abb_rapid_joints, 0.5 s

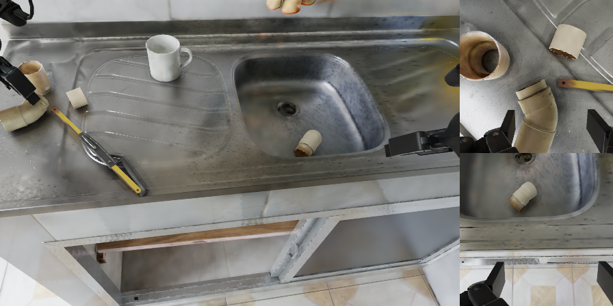R joints -72 -53 -113 -76 83 16, 371 -388 252, 48 2 -87, -1 -100 -3, 87. L joints -75 -103 -74 -86 80 56, 639 314 190, 15 -15 -98, -68 -73 0, 71. Camera 90 1 663, 59 -15 -79, -15 -99 7
T_ROB_R: MoveAbsJ [-72.3,-53.2,-112.8,-75.9,82.9,15.7], vmax, fine, tool0;
T_ROB_R: g_MoveTo 87.4;
T_ROB_L: MoveAbsJ [-75.3,-103.0,-74.1,-86.5,79.8,56.1], vmax, fine, tool0;
T_ROB_L: g_MoveTo 70.9;

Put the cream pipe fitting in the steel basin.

T_ROB_L: MoveAbsJ [-73.2,-101.9,-76.0,-85.8,79.8,57.5], vmax, fine, tool0;
T_ROB_L: g_MoveTo 70.7;
